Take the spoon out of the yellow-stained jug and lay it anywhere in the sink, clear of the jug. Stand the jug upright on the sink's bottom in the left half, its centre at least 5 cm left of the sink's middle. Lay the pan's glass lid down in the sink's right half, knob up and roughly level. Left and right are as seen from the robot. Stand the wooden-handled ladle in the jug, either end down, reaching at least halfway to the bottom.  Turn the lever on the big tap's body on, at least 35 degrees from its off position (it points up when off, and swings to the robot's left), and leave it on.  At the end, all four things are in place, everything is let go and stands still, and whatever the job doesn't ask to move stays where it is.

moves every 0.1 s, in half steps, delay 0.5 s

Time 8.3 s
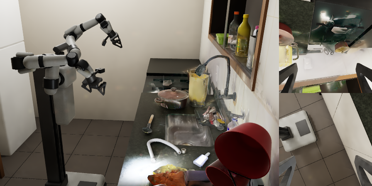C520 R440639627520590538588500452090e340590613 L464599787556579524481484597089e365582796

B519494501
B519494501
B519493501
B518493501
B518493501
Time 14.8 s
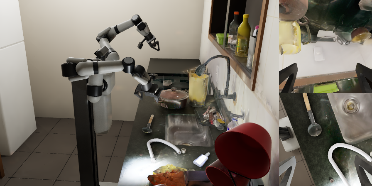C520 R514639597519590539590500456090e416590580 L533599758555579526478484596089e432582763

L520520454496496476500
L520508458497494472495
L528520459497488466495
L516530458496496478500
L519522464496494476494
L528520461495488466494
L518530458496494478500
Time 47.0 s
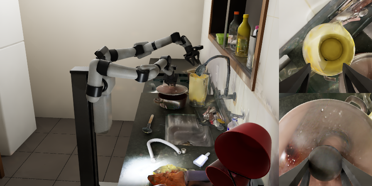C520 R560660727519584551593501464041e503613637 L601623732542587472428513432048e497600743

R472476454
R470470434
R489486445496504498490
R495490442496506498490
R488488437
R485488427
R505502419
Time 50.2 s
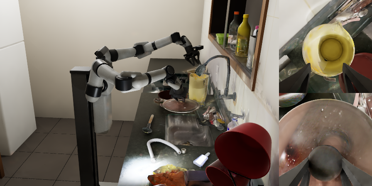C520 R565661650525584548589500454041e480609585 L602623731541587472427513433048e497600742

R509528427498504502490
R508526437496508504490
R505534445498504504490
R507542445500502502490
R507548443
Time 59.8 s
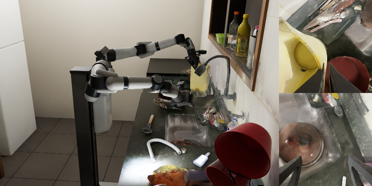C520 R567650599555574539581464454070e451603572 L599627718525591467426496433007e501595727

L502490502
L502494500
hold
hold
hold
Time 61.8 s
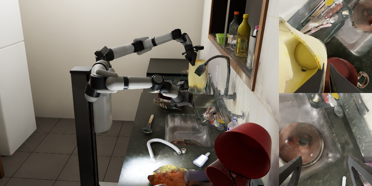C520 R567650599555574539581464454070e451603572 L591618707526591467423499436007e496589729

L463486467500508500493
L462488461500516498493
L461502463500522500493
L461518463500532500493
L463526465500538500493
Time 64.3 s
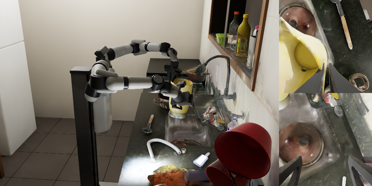C520 R567650599555574539581464454070e451603572 L548639663481592466412499547007e491594742

L502564504
L498574504
L494578505
L498574502e515548513
L500548500e511538511
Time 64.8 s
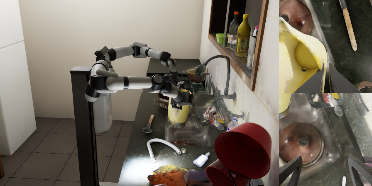C520 R567650599555574539581464454070e451603572 L548655664481592466412499547007e493599744

L496538498
L500534502
L500530502
L496520502
L494514501500500504533
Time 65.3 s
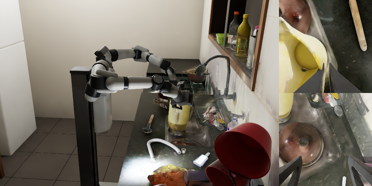C520 R567650599555574539581464454070e451603572 L548670665481592466412500547007e495605746

L494514501500500504533
L494514503500500504526
L494514503500500504507
L494512503
L494510501
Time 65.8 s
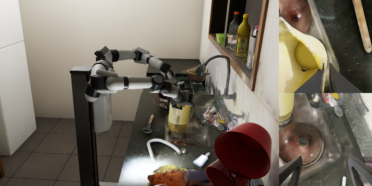C520 R567650599555574539581464454070e451603572 L548674665483592465412501547010e496608747

L496508500
L500486504
L503466508
L505452510
L509444511
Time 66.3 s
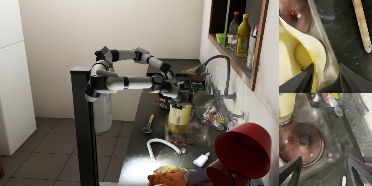C520 R567650599555574539581464454070e451603572 L548674665482592465412501547039e496608747

L505468510
L503490506
hold
hold
hold
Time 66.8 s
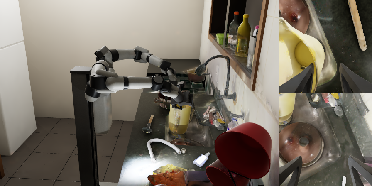C520 R567650599555574539581464454070e451603572 L548669666481592466412500548039e495606747

hold
hold
hold
hold
L496468502500498500500
L493436507500496502500
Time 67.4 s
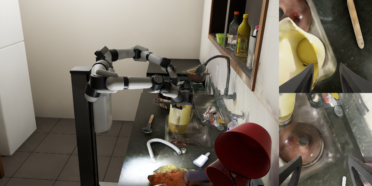C520 R567650599555574539581464454070e451603572 L549666667482592466412500547039e493604747

L470454505506490497500
L444496497512486495500
L445522495510490497500
L454526498510488497496e489500509
L454530500511484493500e491502509
L447532493512488495500
L451546496512486497500
L460550500514484495500
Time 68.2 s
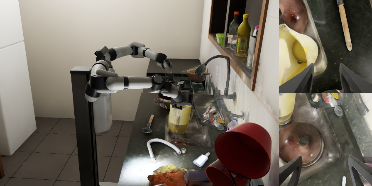C520 R567650599555574539581464454070e451603572 L541659667482593468409497542039e489599749

L459550496512488495500
L477528492506496495500
L486526495506496497500
L488532499506494497500
L480536496506496499500
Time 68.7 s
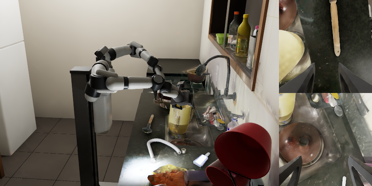C520 R567650599555574539581464454070e451603572 L529668668488596476404495529035e488598750

L484528495506496497500
L488522495504496498500
L488520497
L490520499504498498500
L492518499
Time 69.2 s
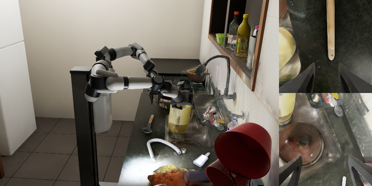C520 R567650599555574539581464454070e451603572 L524675668491598481403496523035e490600748

L490518495504498498500
L490518497
L492512497
L496508498
L498504498
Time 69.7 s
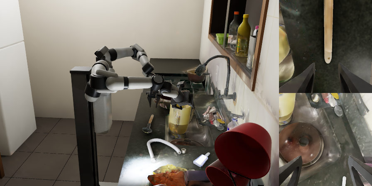C520 R567650599555574539581464454070e451603572 L522679668493598484402496519035e492602747

L498504498
L498504498
L498504498
L498504498
L498504498
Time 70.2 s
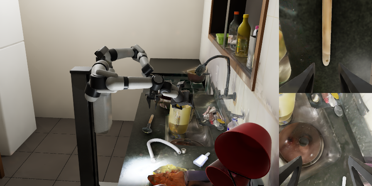C520 R567650599555574539581464454070e451603572 L521681668493599484402496518035e493603747

L500504500
hold
hold
hold
L499528494
L497554488
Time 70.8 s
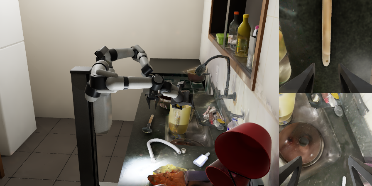C520 R567650599555574539581464454070e451603572 L521681668493599485402496518035e493604746

L493566489502500502500
L501558490
L505542491
L504534496
L506522499
L508516501
L508508501502500496464
L506506501502500498464
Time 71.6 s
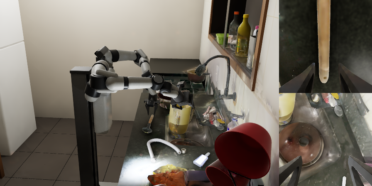C520 R567650599555574539581464454070e451603572 L519693665492599485402495519035e498611744

L506504501500500498479
L506502501500500498484
L506502503500500498484
L506502501500500498484
L504504502
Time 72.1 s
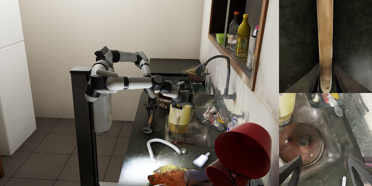C520 R567650599555574539581464454070e451603572 L519697664493599486402495519019e499614743

L504504502
L502482502
L502460502
L500426502
L498404498
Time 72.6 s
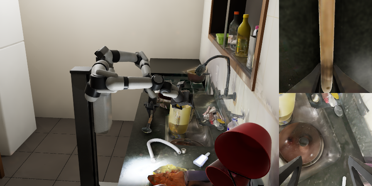C520 R567650599555574539581464454070e451603572 L519697664493599486402496519017e499613743

L498438500e488474505
L496480502e498500504
L492504503
L494502501
L496500500
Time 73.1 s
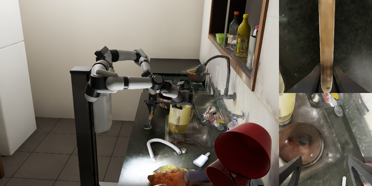C520 R567650599555574539581464454070e451603572 L520688665494599486402497519017e497609743

L496500500
hold
hold
hold
hold
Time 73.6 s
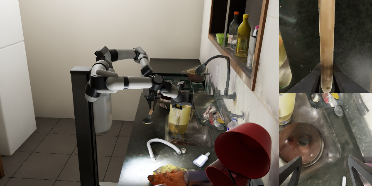C520 R567650599555574539581464454070e451603572 L520682664494599486402497519017e496606744

hold
L525460512509508489490
L550420524516518476490
L574392523519522466490
L575394527519522466490
L567398528519522468490
L567396528519520468490
L567396528519520468490
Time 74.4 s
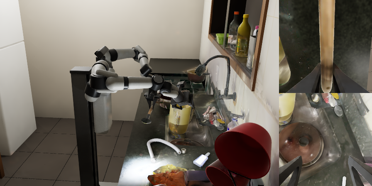C520 R567650599555574539581464454070e451603572 L521678666496599490403498523017e494602744

L563402526519522470490e464476505
L556408523521522470490e472486507
L554412517519520470490
L547420512519522470490
L545420508519522470490
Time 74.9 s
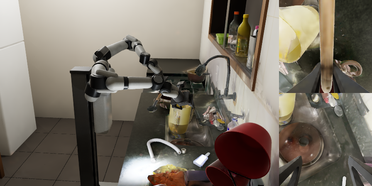C520 R567650599555574539581464454070e451603572 L538652672523597505412519543017e481584742

L536428503519522470490
L532434501519522470490
L528442494519522468490
L525448492517522468490
L517456484519524470490e490500505
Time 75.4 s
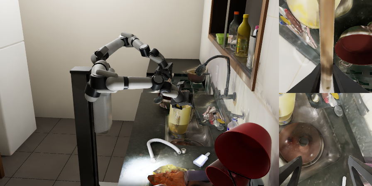C520 R567650599555574539581464454070e451603572 L551631677549586514429530564017e474579742

L512460481519524470490e492502505
L506470473520524472490
L505472471519524470490
L501472470521526470490
L501472468521526470490
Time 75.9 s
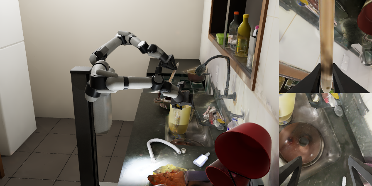C520 R567650599555574539581464454070e451603572 L558616676572567517450533580017e469577742

L501472470519526470490
L501472470520526472490
L499472470522526472490
L499470470521524470490e499506506
L499482472520522472490e505510506
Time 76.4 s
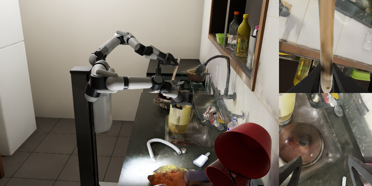C520 R567650599555574539581464454070e451603572 L560607671589544511475527593017e467576742

L502498476518522476490
L502526482516518480490
L501546484513516485490
L499564484507512489490
L497576484505510493490
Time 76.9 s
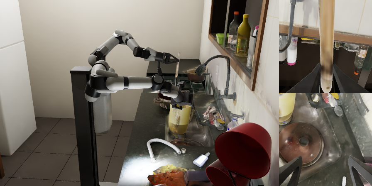C520 R567650599555574539581464454070e451603572 L560599664598518498500513599017e465575742

L497574486504506498490
L499574492504504500490e544530500
L499576492e548536500
L500586496500502500490
L500562496
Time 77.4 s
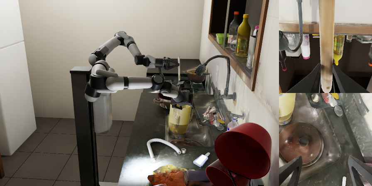C520 R567650599555574539581464454070e451603572 L561606662599503487513502599017e468578742

L502556496
L504560498502502498490
L502580498
L502586500e548550494
L501576494e548556496
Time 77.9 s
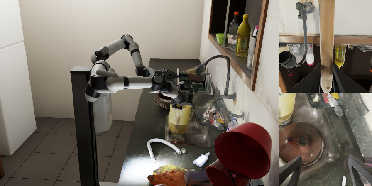C520 R567650599555574539581464454070e451603572 L560625661599502485515500599017e478584741

L502572498
L502570498
L500574498
L499564494
L499554494e524550504
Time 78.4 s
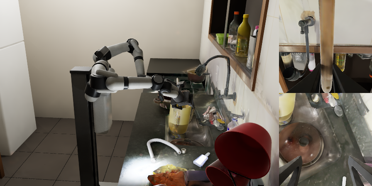C520 R567650599555574539581464454070e451603572 L561640661599501484516499599017e487591738

L502526496e513534509
L502514500
L505502506502498498534
L504502504502500498534
L504504504502500498528
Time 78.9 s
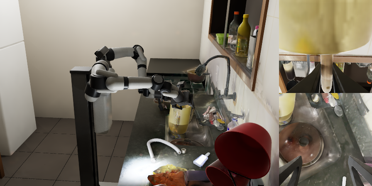C520 R567650599555574539581464454070e451603572 L561655661599502484516499599017e495601736

L504504502502500500508
L502504500
L500504500
L500504500
L484490503
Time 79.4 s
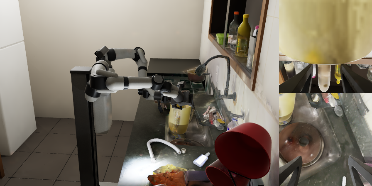C520 R567650599555574539581464454070e451603572 L560657660599502484516500599045e496605736

L468476505
L456468506
L459466510
L461466512e472482527
L461464510e470486529
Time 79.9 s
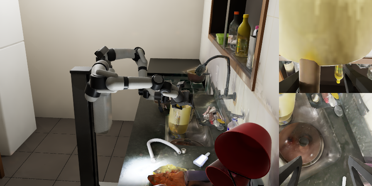C520 R567650599555574539581464454070e451603572 L560657660599501484516499599049e496604737

L477478510
L492492505
hold
hold
hold
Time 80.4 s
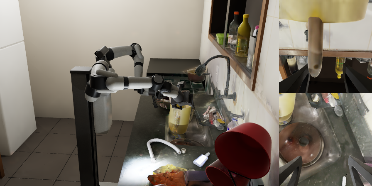C520 R567650599555574539581464454070e451603572 L551650661599502483517499599049e491598740

L472490507
L445480511500500498500
L435476510
R524498502495498486484 L456466526
R549494504491498471484 L470456541500498498500
R555496509491496469476 L497452553
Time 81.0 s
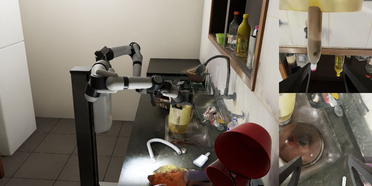C520 R567650599555574539581464454070e451603572 L548647662599502484516499599049e488597743

R549502508493498472485 L519458556
R545494504496498476492 L527462554
R545488506496498474485 L525462552
R547486506493498472485 L527460552
R543488508494498474492 L529458552e433512534
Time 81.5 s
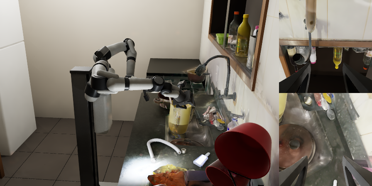C520 R572649599563568537577453457049e453604571 L537639668599500483517499599049e476591749

R541486510494498474488 L529458552e438514530
R541482512493498472487 L529464556
R539484514496498474495 L527468554
R536484517496498474496 L529458556
R534482519495498472500 L529458556
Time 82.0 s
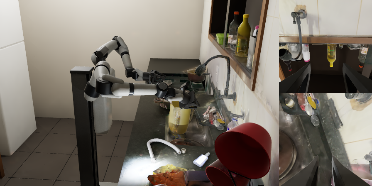C520 R582649601575556535566436461020e458609571 L543629681599500483517498599049e457588758

R532482521496496474500 L529462554
R533478529493496470500 L517480531
R536472537493498463500 L505494510
R532470545493496465500
R526476542495496470500 L498502496
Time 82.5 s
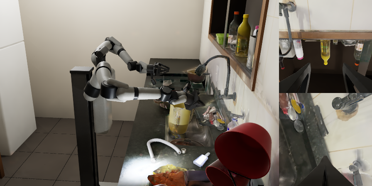C520 R591646603585541534551421466000e464614572 L550620693599500483517498599049e445590763

R521476530496498474500
R514482517499500484500 Le497494492
R511484513499500488500 Le497492490
R511482511499500486500 L500500496
R511482513499500486500 L501498494
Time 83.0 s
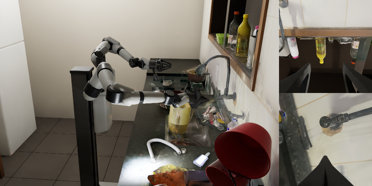C520 R598642612592520534530408473000e470620574 L553616699599500484516498599049e441591763

R511486511499500488500
R511486509499500490500e508528501
R509486505499500490500e506530499 L500504504
R507496507499500494500 L500504504
R505500514499500494500 L500504502
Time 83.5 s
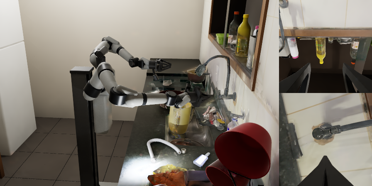C520 R600639617593509535518405476000e473624576 L553616699599500484516498599049e440590763

R507488507499500492500
R506488501499502494500 L500504500
R504490500
R502490498
R502492496
